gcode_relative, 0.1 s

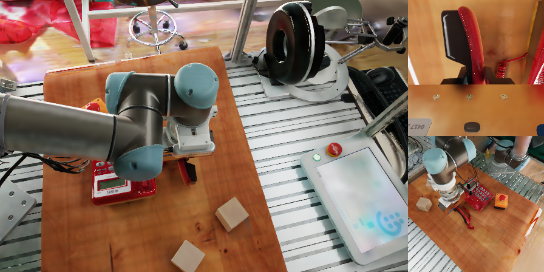R 549 29 46, -6 3 -100, -100 7 6, 22. Camera 479 -278 817, 17 42 -89, 97 -23 8

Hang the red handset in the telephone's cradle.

G91 G1 X5.7 Y-0.6 Z0.4 A0.7 B7.0 C-1.7 S0.0
